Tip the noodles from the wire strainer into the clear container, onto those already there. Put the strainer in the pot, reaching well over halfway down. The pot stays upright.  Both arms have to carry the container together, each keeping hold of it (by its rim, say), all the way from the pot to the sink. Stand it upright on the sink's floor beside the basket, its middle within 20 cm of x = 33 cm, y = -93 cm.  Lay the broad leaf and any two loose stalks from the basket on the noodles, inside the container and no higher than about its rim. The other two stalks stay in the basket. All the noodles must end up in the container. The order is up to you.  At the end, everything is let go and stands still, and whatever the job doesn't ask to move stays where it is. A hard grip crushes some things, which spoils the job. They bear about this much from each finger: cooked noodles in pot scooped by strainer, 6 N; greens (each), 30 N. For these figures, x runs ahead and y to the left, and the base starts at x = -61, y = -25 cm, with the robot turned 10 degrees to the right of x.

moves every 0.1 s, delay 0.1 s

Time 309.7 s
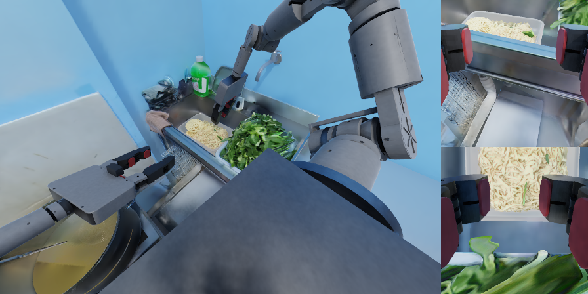C549 R499634424475595519562501579056e558496352 L437616337538542582590501457106e394620200 E458550

R505492493498500498494
R506491492498500498500
R507492491498500498508
R508492492498500498500
R507491491498500498511
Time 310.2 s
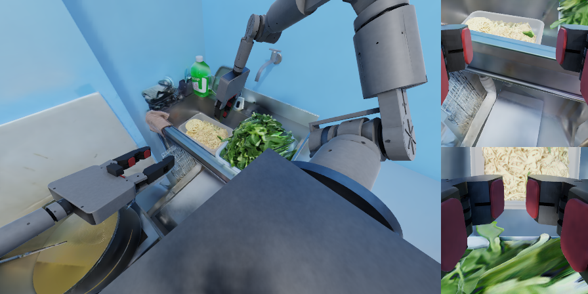C549 R503630419479597515562502579054e558494349 L437616337538542582590501457106e394620200 E458550

R507491491499500498500
R507492491499500498500
R506492493499500498511
R507493492498500498493
R507493491498500498486
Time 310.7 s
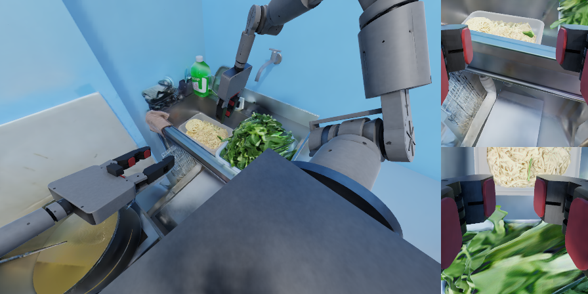C549 R506626416482597513562501579044e558492346 L437616337538542582590501457106e394620200 E458550

R508493491498501498506
R508492491498501498518
R508492491499500498500
R508493491499500497506
R508493491498500497523
